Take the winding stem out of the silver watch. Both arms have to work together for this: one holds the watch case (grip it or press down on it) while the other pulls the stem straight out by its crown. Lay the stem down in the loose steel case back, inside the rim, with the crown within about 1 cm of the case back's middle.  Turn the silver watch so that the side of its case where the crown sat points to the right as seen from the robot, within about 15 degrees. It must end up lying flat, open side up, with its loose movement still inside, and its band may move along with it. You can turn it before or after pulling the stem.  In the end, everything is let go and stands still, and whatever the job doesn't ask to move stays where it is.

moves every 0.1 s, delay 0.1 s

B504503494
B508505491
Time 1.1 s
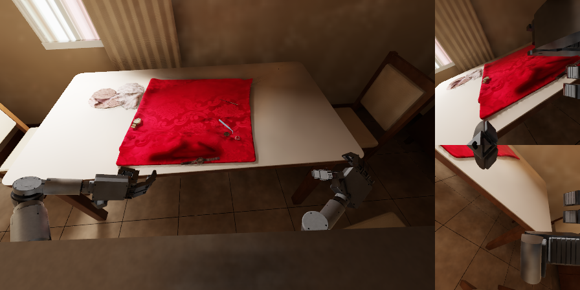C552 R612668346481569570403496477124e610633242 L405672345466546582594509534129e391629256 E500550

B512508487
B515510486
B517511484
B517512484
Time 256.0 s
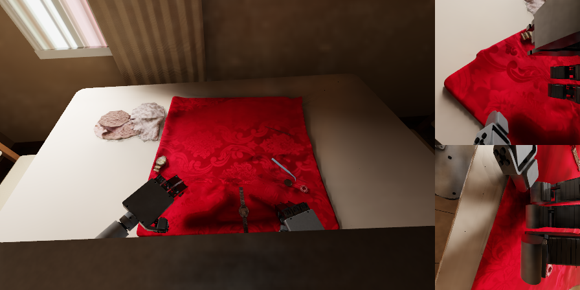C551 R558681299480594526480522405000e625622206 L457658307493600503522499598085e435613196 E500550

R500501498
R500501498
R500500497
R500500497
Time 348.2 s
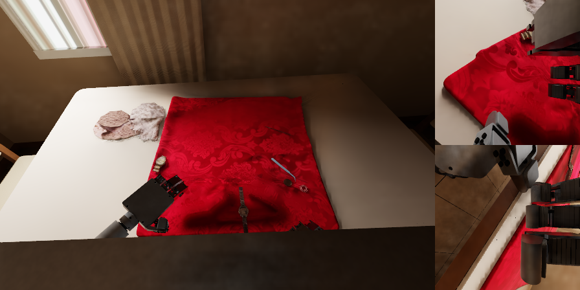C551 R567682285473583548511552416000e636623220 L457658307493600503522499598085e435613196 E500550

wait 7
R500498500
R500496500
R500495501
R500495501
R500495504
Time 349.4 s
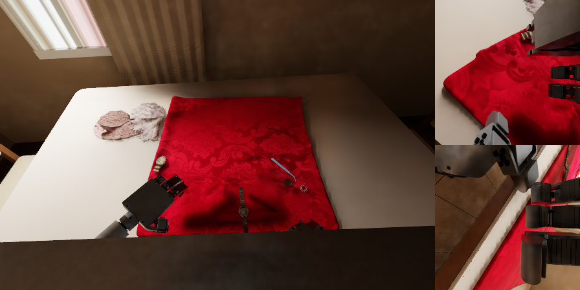C551 R567680286473583549511553416000e637622220 L457658307493600503522499598085e435613196 E500550

R500496506
R500497505
R500499503
R500500502
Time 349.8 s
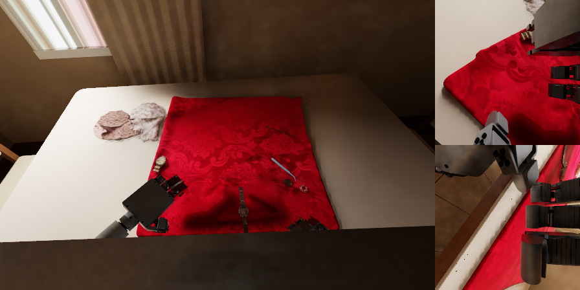C551 R566679288473583548511553416000e638621220 L457658307493600503522499598085e435613196 E500550

R500499502
R501499503
R501500503
R500500502
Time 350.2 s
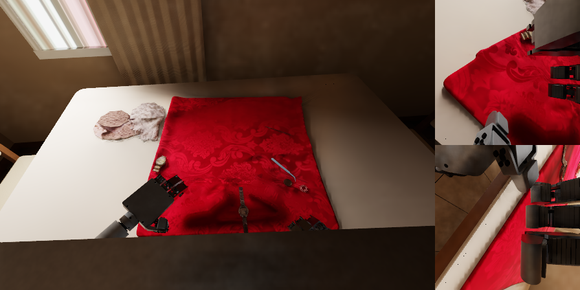C551 R567678288473583548511552416000e639621220 L457658307493600503522499598085e435613196 E500550

R500499502
R500499503
hold
hold
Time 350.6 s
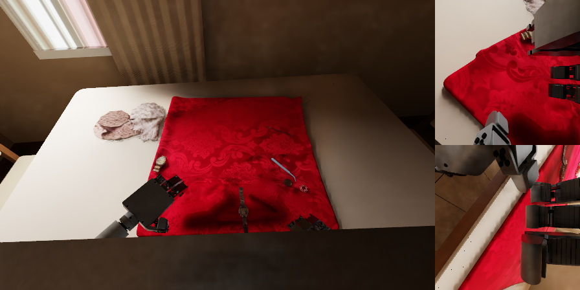C551 R567678289473583548511552416000e639621220 L457658307493600503522499598085e435613196 E500550

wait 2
R500496502
R500491503
R501486507
R501483510499500498500
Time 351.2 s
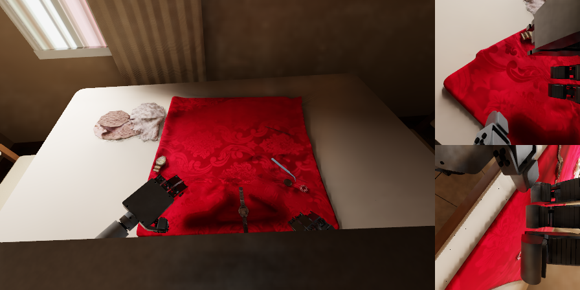C551 R567674292473583548511553416000e642619220 L457658307493600503522499598085e435613196 E500550

R503489512499500495500
R504496512499500494500
R504497513499500494500
R503497513499500494500
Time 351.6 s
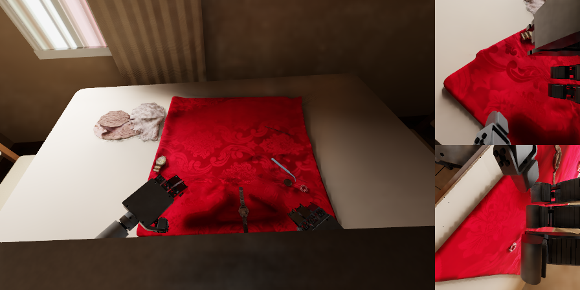C551 R568670297480586548515551415000e646616220 L457658307493600503522499598085e435613196 E500550

R503498512500500494500
R504499512500500494500
R504500513499501493500
R504500513499501493500
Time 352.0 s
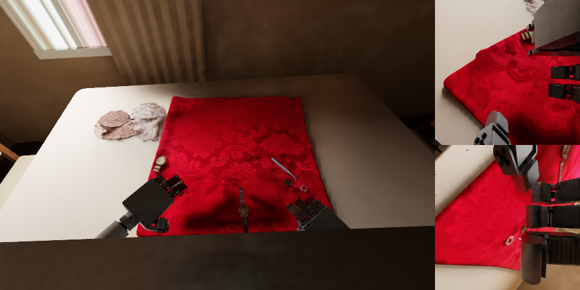C551 R569670303489587548519549415000e649615221 L457658307493600503522499598085e435613196 E500550

R503500512499500493500
R504500513499500493500
R504500513499500494500
R504500513499501494500
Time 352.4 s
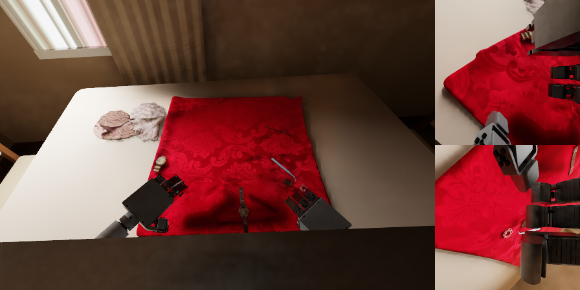C551 R571670308498589546524545414000e650614221 L457658307493600503522499598085e435613196 E500550

R504500513499501493500
R504500513499500493500
R503500513500500494500
R503500514500501493500
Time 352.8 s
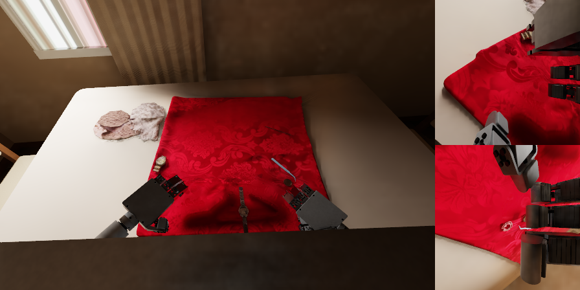C551 R572670313508589546528542414000e650613222 L457658307493600503522499598085e435613196 E500550

R503500513499501493500
R504500513499500493500
R504500513499500493500
R503500513499501494500
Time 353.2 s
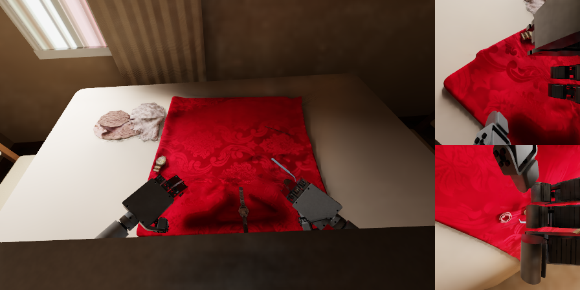C551 R574670319518587545532538413000e648615222 L457658307493600503522499598085e435613196 E500550

R503500513499501494500
R504500513499500494500
R504500513499500493500
R503500513500500493500
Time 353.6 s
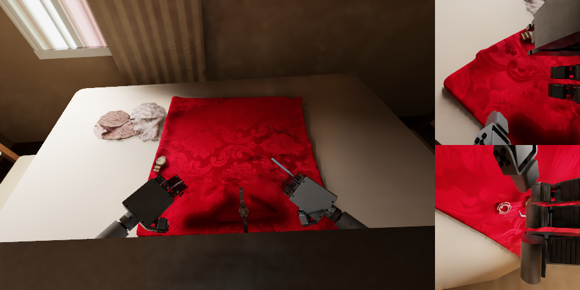C551 R576670325528585544535534413000e645617221 L457658307493600503522499598085e435613196 E500550

R503499512500501494500
R502499507499501497500
R501500506499500497500
R502500509500500495500
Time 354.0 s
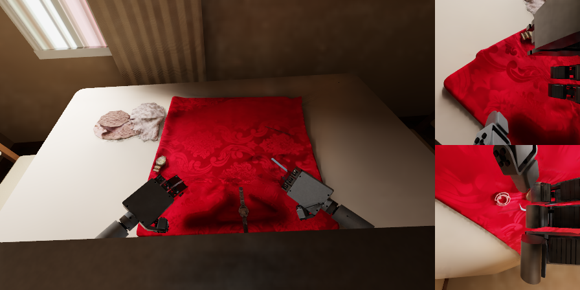C551 R576670329533584543537530412000e641620221 L457658307493600503522499598085e435613196 E500550

R503500509500500496500
R502500508500500497500
R502500507500500496500
R502500506499501497500
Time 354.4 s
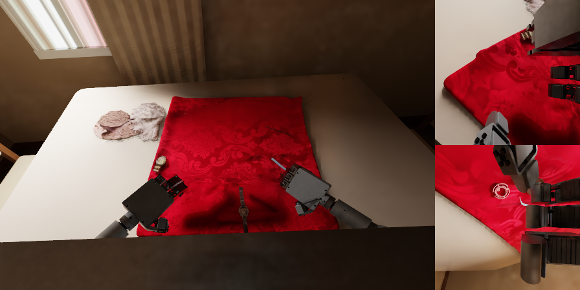C551 R577670332539582543539528412000e638621222 L457658307493600503522499598085e435613196 E500550

R501500505499501498500
R501500505500500498500
R501500505500500497500
R501500504
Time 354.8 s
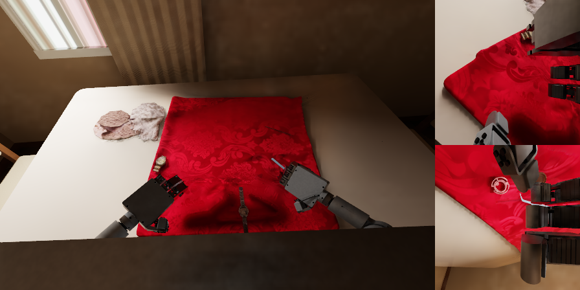C551 R578670334542580542539526412000e635623223 L457658307493600503522499598085e435613196 E500550

R501500503500500498500
R501500504
R501500503500500499500
R501500503500500498500
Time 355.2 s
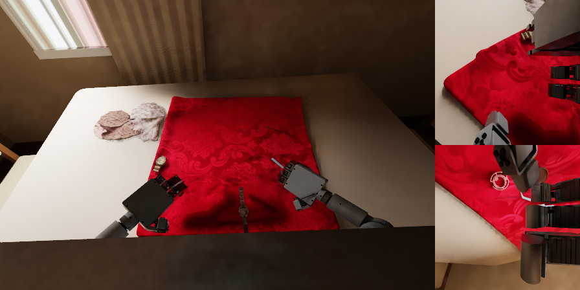C551 R578670336544579543539526412000e633624223 L457658307493600503522499598085e435613196 E500550

R501500503
R500500503
R500500502500500499500
R501500501
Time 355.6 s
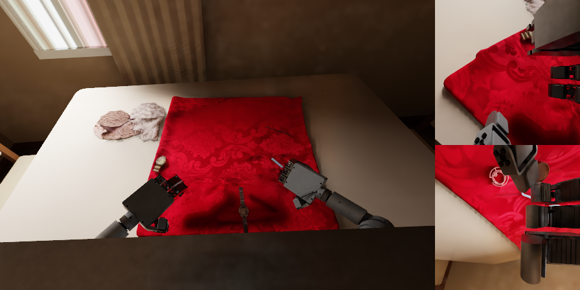C551 R578670337545579542540525412000e632624224 L457658307493600503522499598085e435613196 E500550

R501501502500500499500
R500500503
R501500503500500498500
R501500502e493503499
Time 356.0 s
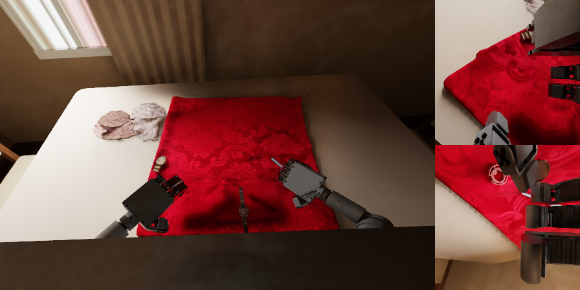C551 R579670338546578543540524412000e631625224 L457658307493600503522499598085e435613196 E500550

R500500502
R500501502499501500500
R501500502
hold
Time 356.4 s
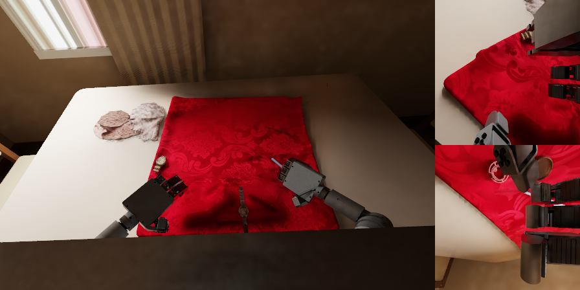C551 R579670339548577542540523411000e629626224 L457658307493600503522499598085e435613195 E500550

hold
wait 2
R497502501
R494504503
R494504503
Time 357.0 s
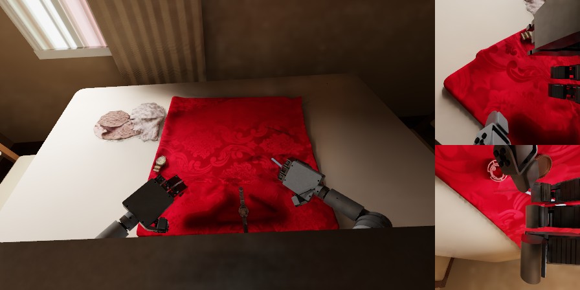C551 R578671340548577542540523411000e628626225 L457658307493600503522499598085e435613195 E500550

R495504503
R496504503
R496504502
R496503502
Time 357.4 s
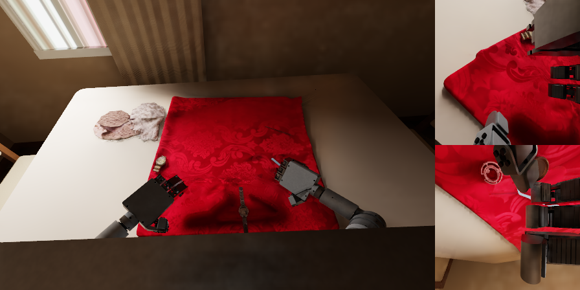C551 R577672340548577541540523411000e626627226 L457658307493600503522499598085e435613195 E500550

R497503502
R497503501
R497503501
R498502501
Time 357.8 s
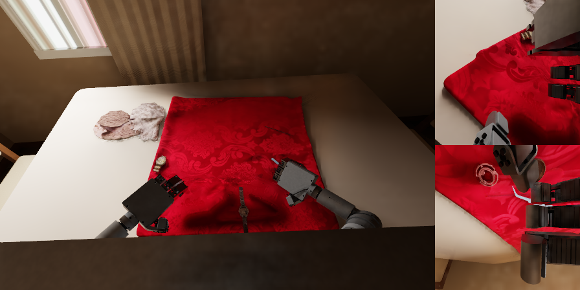C551 R575674341548577541540523411000e625628227 L457658307493600503522499598085e435613195 E500550

R498502501
R498502501
R499502501
R500502500
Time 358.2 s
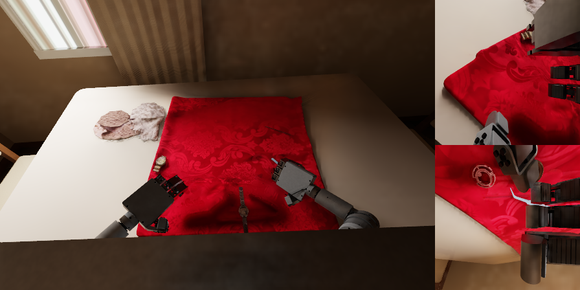C551 R575674341548577541540523411000e624628227 L457658307493600503522499598085e435613195 E500550

R499503500
R499503500
R499502501
R499502501
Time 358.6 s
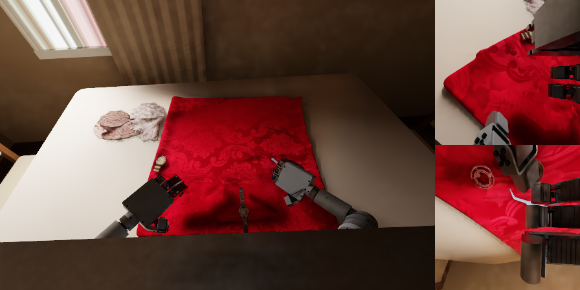C551 R574675342548577542540523411000e624628227 L457658307493600503522499598085e435613195 E500550

R500503500
R500503500
R500503500
hold
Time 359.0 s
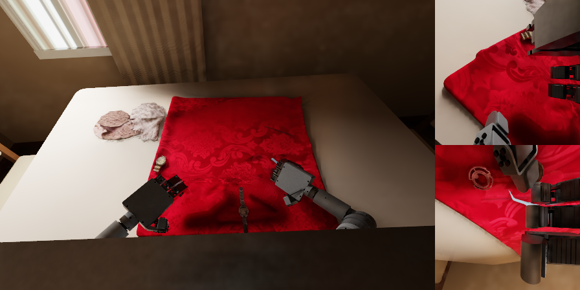C551 R574676342548577542540523411000e624628228 L457658307493600503522499598085e435613195 E500550

hold
hold
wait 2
R500500500500500499514
R499500500500500499511
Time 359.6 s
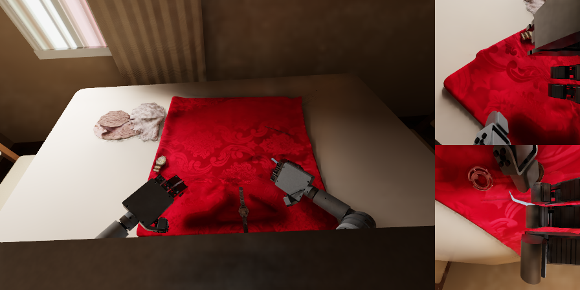C551 R574676342549577542540523411004e624628228 L457658307493600503522499598085e435613196 E500550

R499499500500500500506
R500497500
R500496500
R500495500
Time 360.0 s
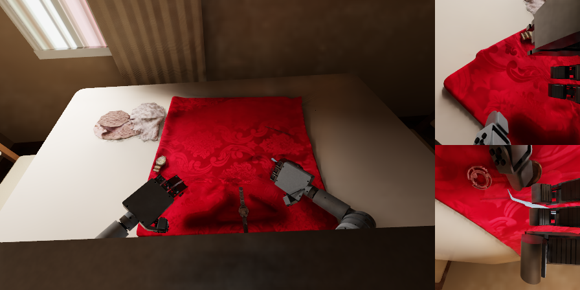C551 R574675342548577542540523411010e624628228 L457658307493600503522499598085e435613195 E500550

R500497500
hold
hold
hold
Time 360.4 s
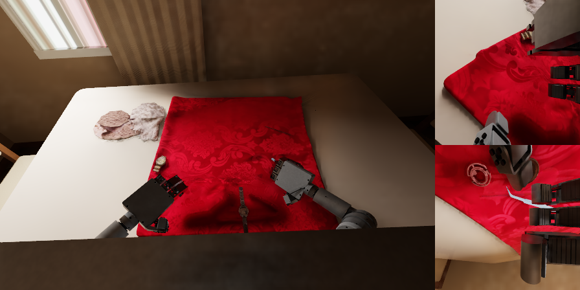C551 R573674342548577542540524412010e623628227 L457658307493600503522499598085e435613195 E500550

R500495499
R500490498
R503490493500500500507
R506491487500500500507
R504494489500500500508
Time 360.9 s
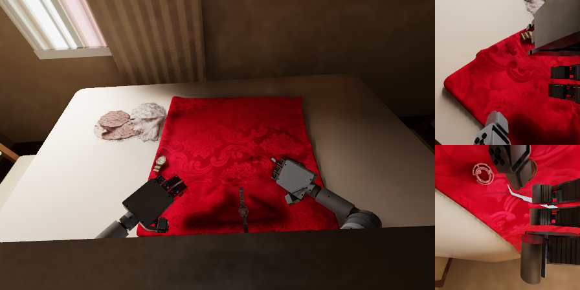C551 R574670339548577542540524412015e623628225 L457658307493600503522499598085e435613196 E500550

R503498494500500500506
R502500496
R502500496
R502500496
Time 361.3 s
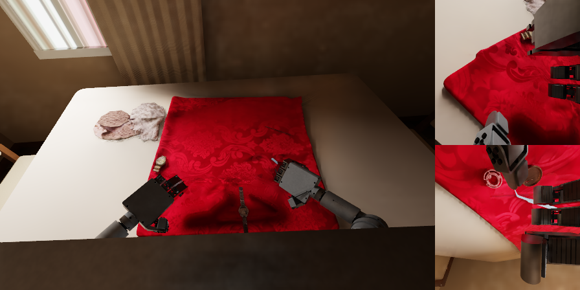C551 R575669337548577542540523411020e624627222 L457658307493600503522499598085e435613195 E500550

R502499497
R501499497
R501500497
R501500498
